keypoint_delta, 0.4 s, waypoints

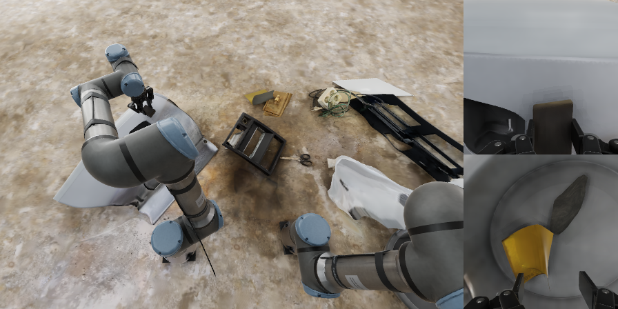R 788 940 30, -28 96 1, -4 0 -100, 65. L -406 818 680, 0 100 1, 52 -1 85, 43. Camera 1047, 0 88 47, 100 0 0

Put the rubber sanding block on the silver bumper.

R500500500500500495500500504 L501519499507500512492500489
